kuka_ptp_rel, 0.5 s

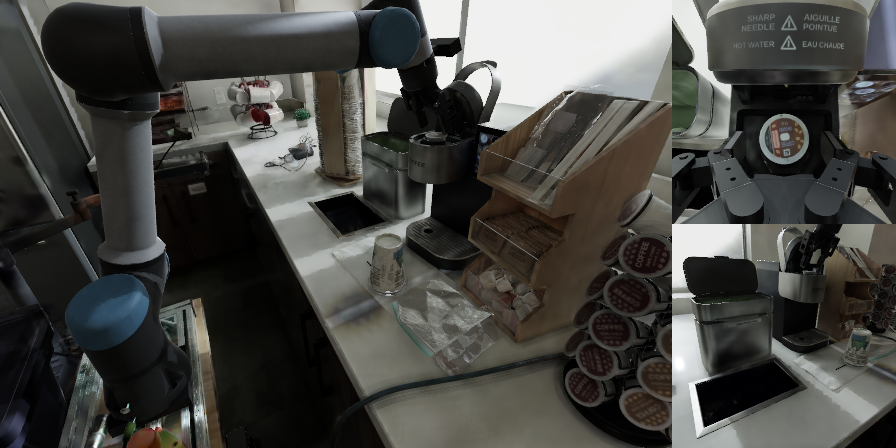R joints -187 -74 76 -116 -86 -9, 713 66 325, 42 2 -91, 5 -100 0, 67. Camera 203 -540 520, 33 80 -50, 91 -42 -8

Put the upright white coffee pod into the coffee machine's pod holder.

PTP_REL {A1 -0.14, A2 -1.71, A3 -1.49, A4 2.99, A5 -0.06, A6 -0.21}
GRIP(84.9)
